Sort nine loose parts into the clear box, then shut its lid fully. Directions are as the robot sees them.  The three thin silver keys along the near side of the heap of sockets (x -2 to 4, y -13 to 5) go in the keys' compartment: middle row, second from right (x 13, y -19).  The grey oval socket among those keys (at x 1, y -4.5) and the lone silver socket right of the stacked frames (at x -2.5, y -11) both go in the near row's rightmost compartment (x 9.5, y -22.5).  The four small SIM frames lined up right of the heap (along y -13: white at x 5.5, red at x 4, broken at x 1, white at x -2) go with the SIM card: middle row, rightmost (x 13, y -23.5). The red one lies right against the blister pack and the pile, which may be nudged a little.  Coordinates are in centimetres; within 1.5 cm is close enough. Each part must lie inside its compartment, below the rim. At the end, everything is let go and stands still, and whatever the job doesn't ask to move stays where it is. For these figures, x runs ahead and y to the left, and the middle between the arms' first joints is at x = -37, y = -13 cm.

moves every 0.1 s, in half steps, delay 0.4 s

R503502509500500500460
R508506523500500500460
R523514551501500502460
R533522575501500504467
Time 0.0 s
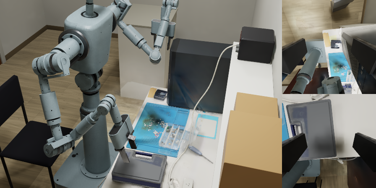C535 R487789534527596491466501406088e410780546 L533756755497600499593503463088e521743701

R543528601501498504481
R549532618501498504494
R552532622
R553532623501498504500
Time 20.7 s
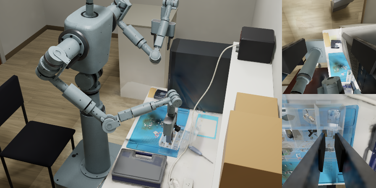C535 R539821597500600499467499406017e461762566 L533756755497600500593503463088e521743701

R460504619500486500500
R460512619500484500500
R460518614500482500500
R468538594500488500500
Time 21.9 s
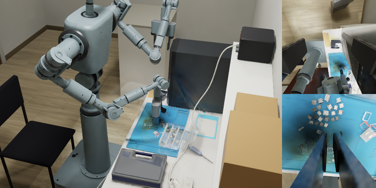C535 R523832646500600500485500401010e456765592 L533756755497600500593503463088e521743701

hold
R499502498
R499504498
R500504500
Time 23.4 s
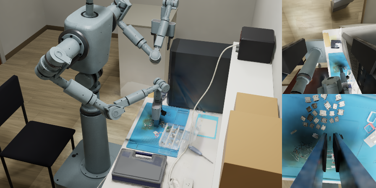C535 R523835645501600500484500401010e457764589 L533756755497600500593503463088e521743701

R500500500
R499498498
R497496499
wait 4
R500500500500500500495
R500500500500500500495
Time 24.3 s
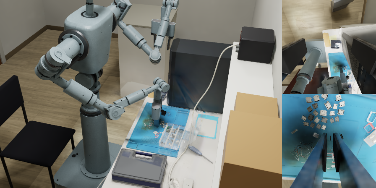C535 R523835645501600500485500401010e457764589 L533756755497600500593503463088e521743701

R500500500500500500496
hold
hold
hold
hold
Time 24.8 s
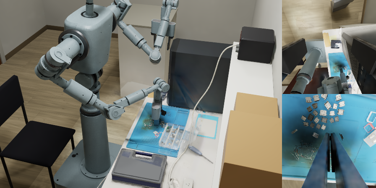C535 R523834645501600500485500401000e457764589 L533756755497600500593503463088e521743701

R501474497500500500507
R501448497
R513432483
R522426467
R526446459500476500500
R526468459500452500500
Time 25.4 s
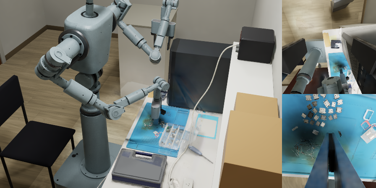C535 R522830645500600499485499401000e458763588 L533756755497600500593503463088e521743701

R529480451499436498500
R531486444499422498500
R537492431500420500500
R543498423500420500500
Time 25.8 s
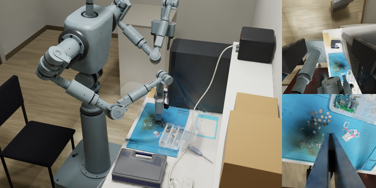C535 R527818637500600500503500400000e464760581 L533756755497600499593503463088e521743701

R539502426498420501500e509488461
R535504432498420501500e503494473
R528506447500434500500
R524508453500446500500
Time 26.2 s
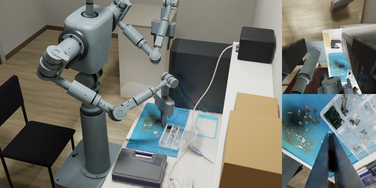C535 R535816624500600501562500422000e469755570 L533756755497600499593503463088e521743701

R520518461500472500500
R518526466e488516507
R507522483e484522521
R498518501
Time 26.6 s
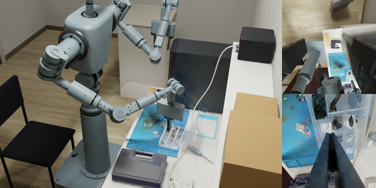C535 R541817612500600500594500466000e470753564 L533756755497600499593503463088e521743701

R499510503
hold
hold
hold
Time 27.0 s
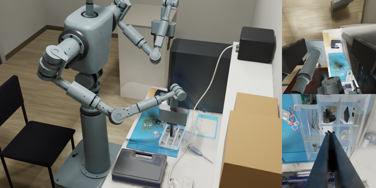C535 R543822607500600500594500467000e469754563 L533756755497600499593503463088e521743701

R496480508
R491462516
R487470528500520500514
R481484536500540500510e483520542
R474494552502558499500e473530561
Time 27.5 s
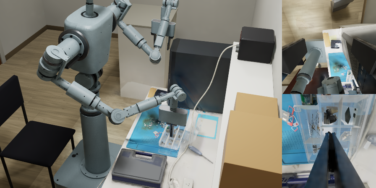C535 R543821608500600500594500467000e469755565 L533756755497600499593503463088e521743701

R467502567502576499500
R461504576500578500500
R458504579502576499500
R462508571502578499500
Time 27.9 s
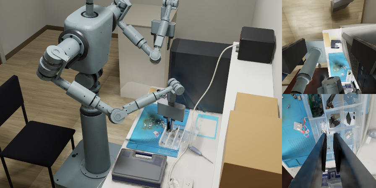C535 R539816615501600500580499441011e467757572 L533756755497600499593503463088e521743701

R467512561501578502500
R470516553503572501500
R475518547502568499500
R475536547500536500500e482508521
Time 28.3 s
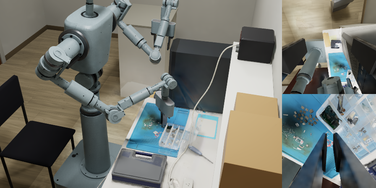C535 R531817630501600499530499405011e460762585 L533756755497600499593503463088e521743701

R473552550e490506508
R482552528
R491546512
R495532504
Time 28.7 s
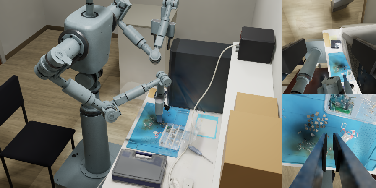C535 R525822642500600500485500401010e454765595 L533756755497600499593503463088e521743701

R498520501
R500510500e509498484
Re509498484
R501500497
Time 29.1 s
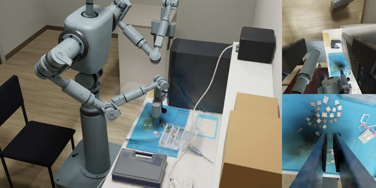C535 R523832645500600500485500401011e453766596 L533756755497600499593503463088e521743701

R500500500
hold
R499502498
R501502497
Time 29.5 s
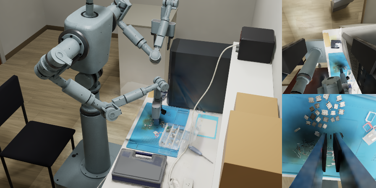C535 R523833646500600500485500401010e453766595 L533756755497600499593503463088e521743701

R502504499
R500504500
R499504498e510498481
R500504500e513496478
R503502497
R501504497
R499506498
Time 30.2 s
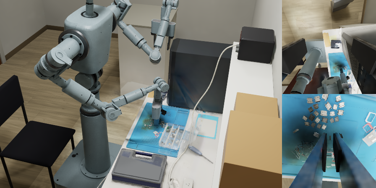C535 R523834646500600500485500401010e454766594 L533756755497600499593503463088e521743701

hold
Re510496486
R500504500e512496485
R503504497
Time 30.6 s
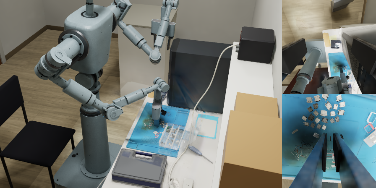C535 R523835645501600500485500401010e455765592 L533756755497600499593503463088e521743701

hold
R500500500
hold
R498498501
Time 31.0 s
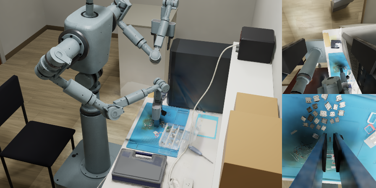C535 R523835645500600500485500401010e456765590 L533756755497600499593503463088e521743701

R498498501
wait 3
R497502499500500500495
R499502498500500500495
R500500500500500500496
hold
hold
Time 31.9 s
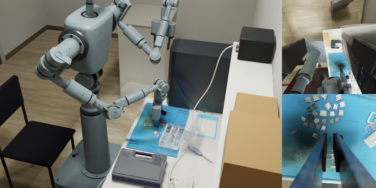C535 R523835645500600499485500401004e456765590 L533756755497600499593503463088e521743701

hold
hold
R500472500500500500507
R501446497
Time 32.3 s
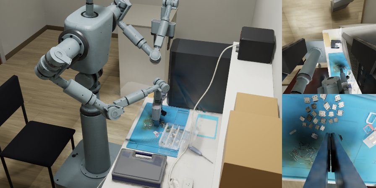C535 R523835645501600499485500401001e457764590 L533756755497600499593503463088e521743701

R513432483
R522424467e531480468
R526446459500476500500e533478456
R527468456499452498500
R529480449499436498500
R529486445500422500500
